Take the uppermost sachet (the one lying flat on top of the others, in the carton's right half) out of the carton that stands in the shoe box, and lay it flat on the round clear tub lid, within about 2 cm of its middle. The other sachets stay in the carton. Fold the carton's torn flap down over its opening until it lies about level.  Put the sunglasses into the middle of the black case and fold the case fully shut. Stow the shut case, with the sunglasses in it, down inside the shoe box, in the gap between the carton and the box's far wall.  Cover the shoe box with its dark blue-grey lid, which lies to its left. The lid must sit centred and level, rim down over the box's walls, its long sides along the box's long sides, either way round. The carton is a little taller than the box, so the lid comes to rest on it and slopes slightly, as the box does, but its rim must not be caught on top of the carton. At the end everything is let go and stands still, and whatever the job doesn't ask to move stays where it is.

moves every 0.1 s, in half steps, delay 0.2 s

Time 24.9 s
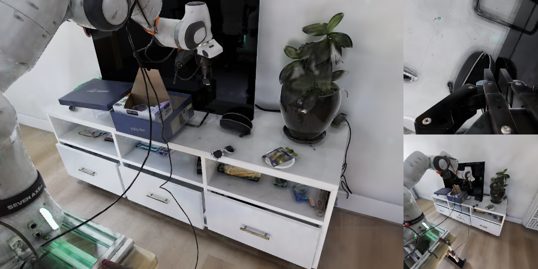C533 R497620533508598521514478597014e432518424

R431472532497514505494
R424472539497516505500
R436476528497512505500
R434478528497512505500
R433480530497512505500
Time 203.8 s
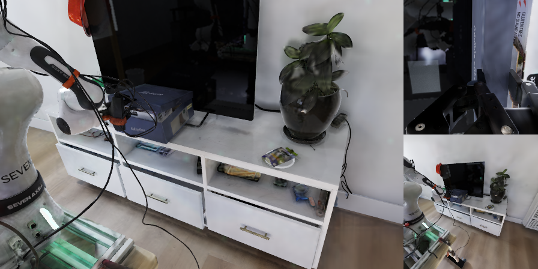C533 R415634528550521584490598482032e348518428

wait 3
R498498496504500498490
R494500494
R494500491505500496490
R492498490509500494490
R492500495511500495490
R492502497512500493490
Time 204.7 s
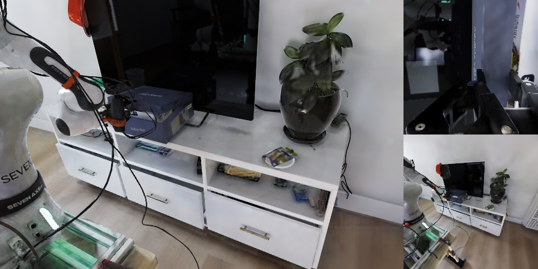C533 R415636527550521584490598481032e348519428

R494506501512500493490
R494510501513500494490
R495514504513500494490
R495516504513500494490
R496518507513500494490
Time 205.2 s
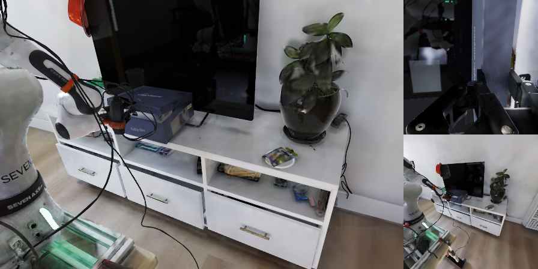C533 R415637526551518584492598483032e347521428

R496522507513500494490
R497520508512500496490
R497520508512500496490
R497522508512502496490
R497520508512502496490
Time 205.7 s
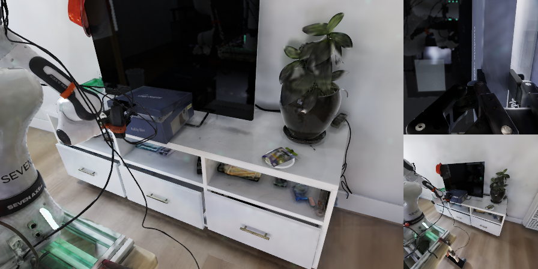C533 R415639526551515585494599486032e346524429

R497516508511500498490
R499512509511500498490
R499508509508500498490
R497506508508500498490
R497506508508502498490
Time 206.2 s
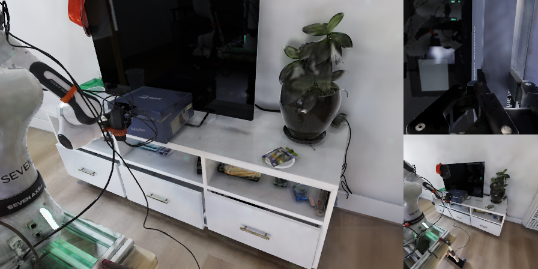C533 R415641526551512585495599489032e345528430

R497506508507500497490
R497504508
R500500507
R499498504
hold
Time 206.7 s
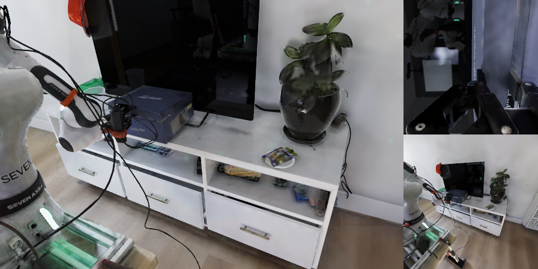C533 R414642526552509585496600492032e344530430

hold
hold
R498494499499500502514
R498490496501500503511
R497490493486500510512
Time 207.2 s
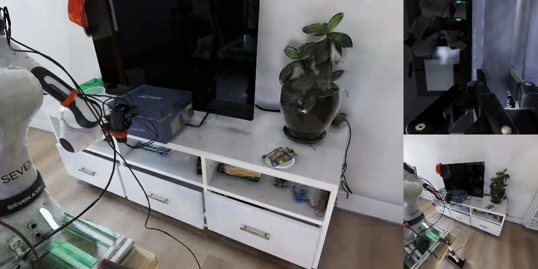C533 R414642527552508585496600493034e344530430

R495496489475500517505
R492502483460500524500
R490500479453500529500
R489500476453500529500
R491500473454500527500
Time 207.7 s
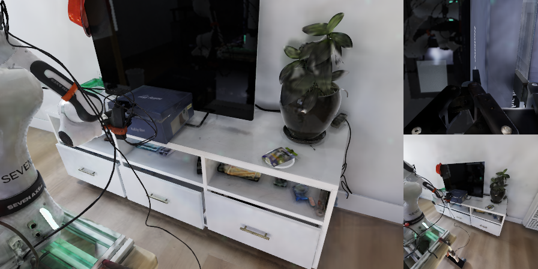C533 R414641528550523583487597480042e346524429

R497510476465500517515
R501520484476500511515e552460508
R499528487484498506516e540484512
R493540488485496505507
R491548485486496503505
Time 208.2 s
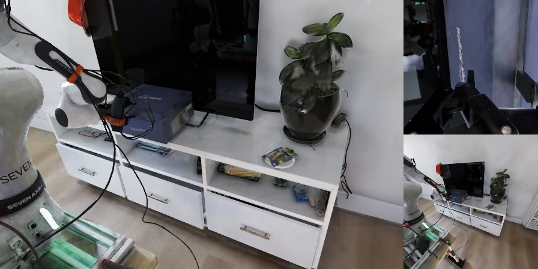C533 R414641527549537579479593470057e351517429

R489558481486496503500
R487558480486496503500
R487558480486496503500
R487558480486496503500
R485558478486496503500
R487560477486496503500
R485560476486496503500
R480536465486496503507
R473514454486496503507
R461506429486496503514
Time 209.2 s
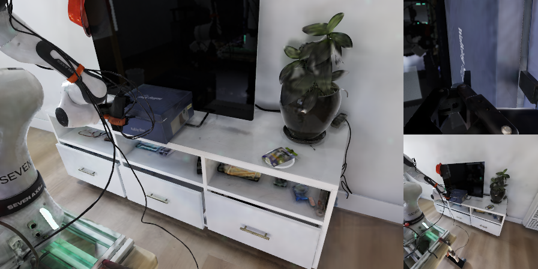C533 R414640527549536579479593470066e352515428

R451500410487496501509e505440463
R452482413493496500507e506432458
R457470419498498499509
R468468429499500497509
R474470438499500497507
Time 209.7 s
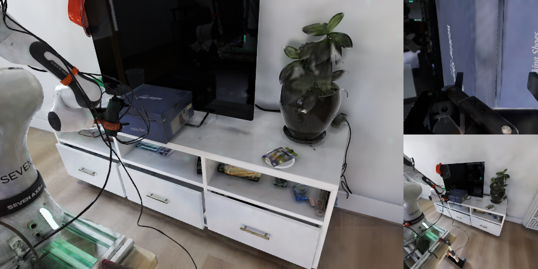C533 R408643518547539579479592467080e350513426

R479474445
R481478452
R482480457
R485480461
R484482463
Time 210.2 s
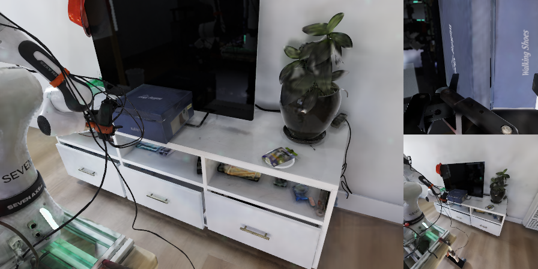C533 R405640511547538579479593468087e349508422

R484482463498500496500
R486482467
R488484471
R490486475
R493486478
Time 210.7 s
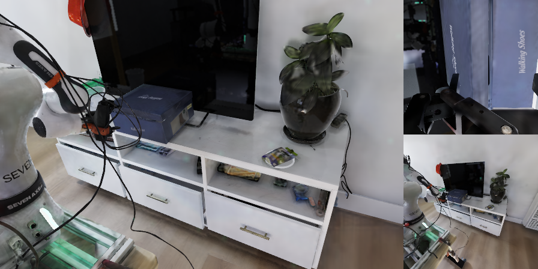C533 R403640508548537580479593469087e348507421

R493486481
R494488484
R496490488
R499494494
hold
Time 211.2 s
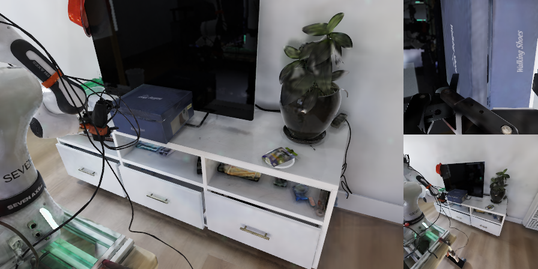C533 R402638506548538579481593468087e349504419

R503502502
R503506502
R505506503
R505506503
R502506504
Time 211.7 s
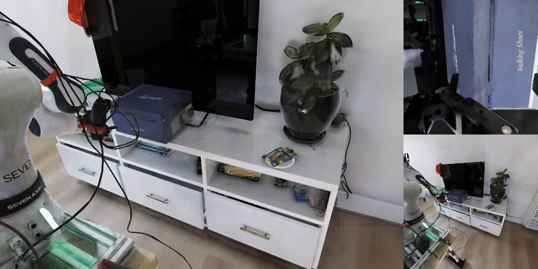C533 R402637505548538579480593468087e350503419

R501504503
R499504504
R499504504
R499504504
R499504504
R499504504
R499504504
R501504503
hold
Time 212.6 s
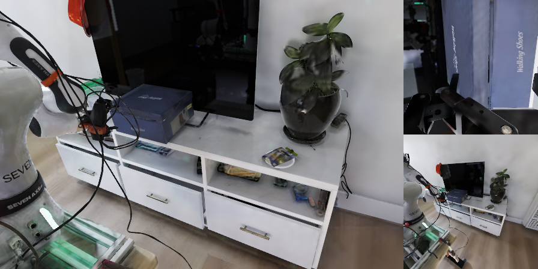C533 R402638506548538579480593468087e350503419

hold
hold
hold
hold
hold
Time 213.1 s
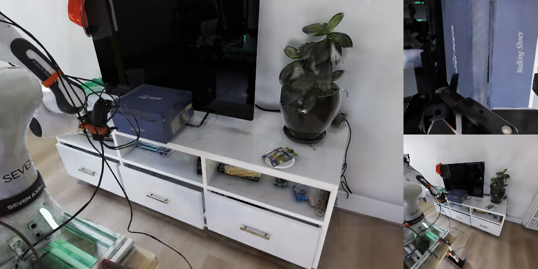C533 R403638506548538579481593468087e350504419

done
